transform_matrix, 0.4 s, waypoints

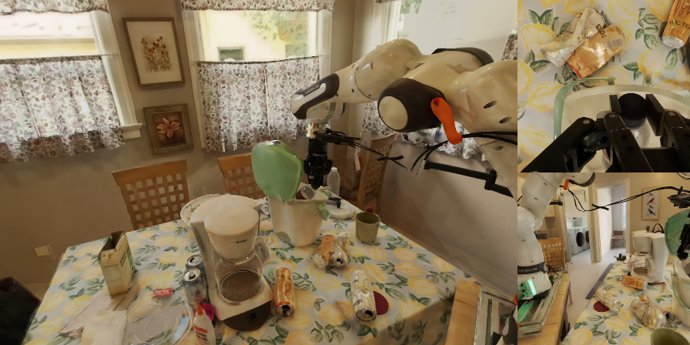R 598 -232 281, -17 31 -94, 39 89 22, 30. Camera 156 550 687, 64 -67 -37, -74 -67 -7
matrix: -0.905 0.388 -0.172 0.598 0.325 0.894 0.308 -0.232 0.273 0.223 -0.936 0.281; gripper: 0.030

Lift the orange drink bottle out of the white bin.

matrix: -0.921 0.373 -0.112 0.595 0.318 0.886 0.338 -0.238 0.225 0.275 -0.935 0.284; gripper: 0.000
